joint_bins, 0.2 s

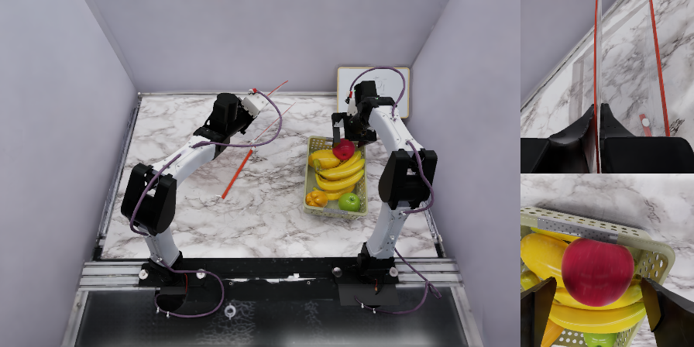R joints 2 113 99 -55 -3 0, 424 -285 116, 33 6 -94, 5 -100 -5, 90. L joints -27 102 76 6 7 25, 481 64 206, 79 -51 -35, -62 -69 -37, 2. Camera -163 41 951, 49 -1 -87, -1 -100 1

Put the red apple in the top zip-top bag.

128 130 126 129 127 128 250 128 128 128 128 128 128 0
